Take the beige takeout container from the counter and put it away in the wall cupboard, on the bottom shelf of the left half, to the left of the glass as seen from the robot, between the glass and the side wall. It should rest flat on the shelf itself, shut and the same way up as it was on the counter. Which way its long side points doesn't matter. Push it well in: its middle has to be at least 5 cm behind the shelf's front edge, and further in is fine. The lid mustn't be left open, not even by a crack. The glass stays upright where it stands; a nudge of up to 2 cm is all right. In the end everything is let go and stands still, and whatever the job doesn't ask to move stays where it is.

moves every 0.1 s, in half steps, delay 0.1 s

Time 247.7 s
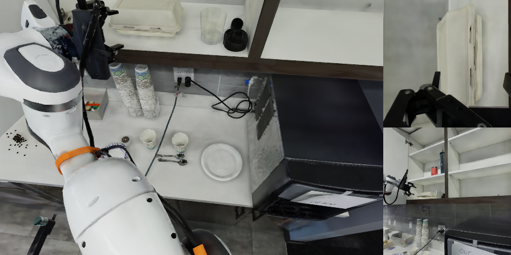C557 R452581383545529585496595470081e491598236

hold
hold
hold
hold
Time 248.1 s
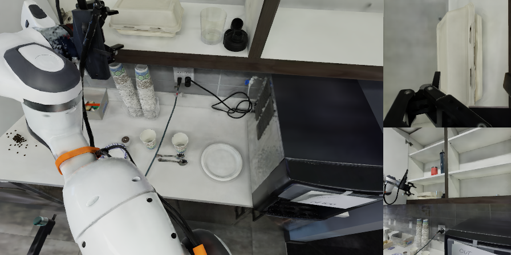C557 R452581383545529585496595470081e491598236

hold
hold
hold
hold
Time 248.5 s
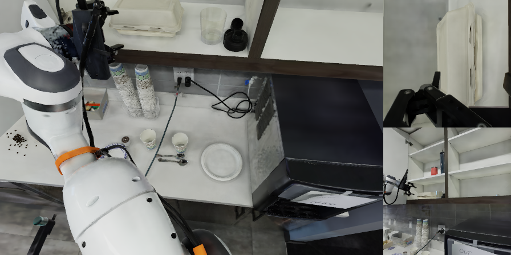C557 R452581383545529585496595470081e491598236

done
